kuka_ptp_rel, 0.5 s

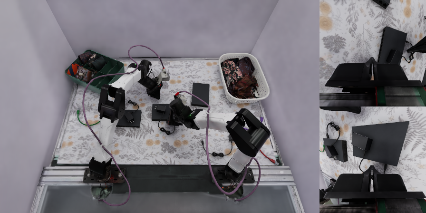R joints 46 97 50 -3 6 47, 275 -7 38, 52 40 -76, 7 -90 -42, 0. L joints -21 139 118 -58 43 50, 429 44 43, -9 -69 -72, -95 -15 27, 0. Camera -188 19 950, 52 2 -85, 0 -100 -2

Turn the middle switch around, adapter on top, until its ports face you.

R: PTP_REL {A1 0.25, A2 -0.04, A3 -0.13, A4 -0.05, A5 0.19, A6 0.24}
L: PTP_REL {A1 -0.03, A2 -0.01, A3 -0.28, A4 0.16, A5 -0.16, A6 0.11}
